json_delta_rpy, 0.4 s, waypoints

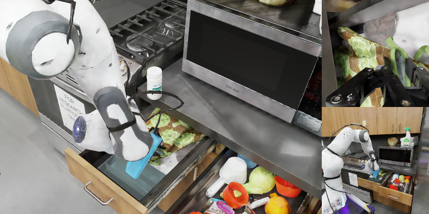R 626 25 -84, 72 -13 -68, -68 3 -73, 29. Camera 127 -497 746, 52 54 -66, 73 -68 2

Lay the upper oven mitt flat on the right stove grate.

{"arm": {"position": {"x": -29.3, "y": -1.7, "z": 43.7}, "rotation": {"roll": -2.0, "pitch": -9.7, "yaw": -1.2}, "grip": 0.00}}
